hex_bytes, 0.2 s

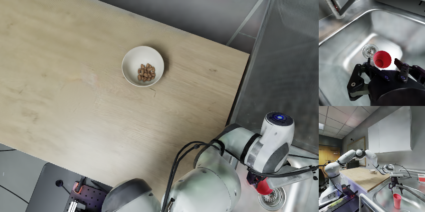R 404 906 -171, 18 74 -65, -96 0 -27, 88. Camera 869, 0 99 13, 100 0 0

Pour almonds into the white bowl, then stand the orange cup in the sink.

90280262D800800800016
